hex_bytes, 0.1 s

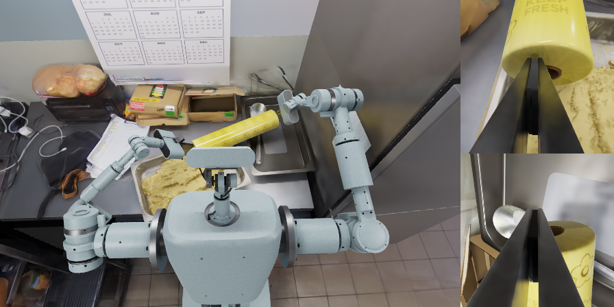R 265 1120 942, -15 87 47, 27 50 -83, 0. L -189 1118 727, 61 70 37, 52 0 -86, 0. Camera 1271, 1 85 53, 100 -1 0

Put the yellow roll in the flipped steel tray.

7F37D87F580B8007FDFFF80B7FF806800800800FFF
